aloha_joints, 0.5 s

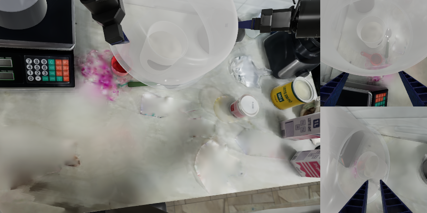R joints -56 -61 28 -71 -108 70 -102, 521 -197 258, 35 68 -64, 47 -72 -51, 26. L joints -64 50 -24 -84 86 88 132, 477 109 279, 15 -55 -82, -98 -17 -7, 103. Camera 152 196 708, 26 -33 -91, -8 -94 32
[-1.120, 0.875, -0.417, -1.468, 1.504, 1.538, 2.305, 1.00, -0.979, -1.065, 0.496, -1.239, -1.885, 1.221, -1.787, 0.25]

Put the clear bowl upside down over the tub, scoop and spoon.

[-1.119, 0.785, -0.488, -1.319, 1.486, 1.530, 2.370, 1.00, -0.845, -1.010, 0.493, -1.282, -1.866, 1.087, -1.892, 0.29]
